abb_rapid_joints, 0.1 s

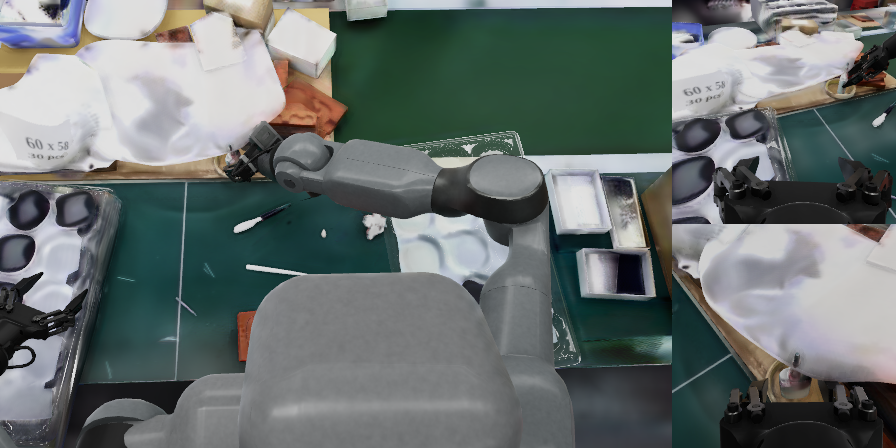R joints 12 77 -75 72 91 -26 14, 586 177 53, 39 51 -77, 79 -61 -1, 58. L joints 96 -69 -88 -114 -7 28 72, 293 452 172, 76 -31 -56, -37 -93 2, 89. Camera 14 -11 1239, 34 -2 -94, -2 -100 1
T_ROB_R: MoveAbsJ [11.7,76.6,-75.1,72.5,90.8,-26.4,13.6], vmax, fine, tool0;
T_ROB_R: g_MoveTo 58.4;
T_ROB_L: MoveAbsJ [96.0,-68.9,-88.5,-114.1,-6.6,28.5,72.0], vmax, fine, tool0;
T_ROB_L: g_MoveTo 89.4;

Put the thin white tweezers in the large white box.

T_ROB_R: MoveAbsJ [14.1,70.2,-74.2,83.6,92.2,-27.5,17.6], vmax, fine, tool0;
T_ROB_R: g_MoveTo 59.1;
